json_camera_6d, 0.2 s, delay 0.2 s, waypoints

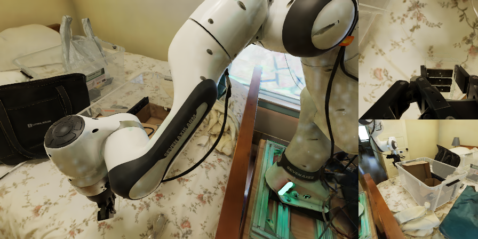R -203 255 566, -2 69 72, 22 71 -67, 41. Camera 716, 5 -78 -62
{"arm": {"position": [-0.203, 0.255, 0.566], "rotation": [0.975, -0.144, 0.169, 0.221, 0.711, -0.668], "gripper": 0.041}}

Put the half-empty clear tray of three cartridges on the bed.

{"arm": {"position": [-0.219, 0.310, 0.599], "rotation": [0.974, -0.128, 0.190, 0.224, 0.706, -0.672], "gripper": 0.003}}
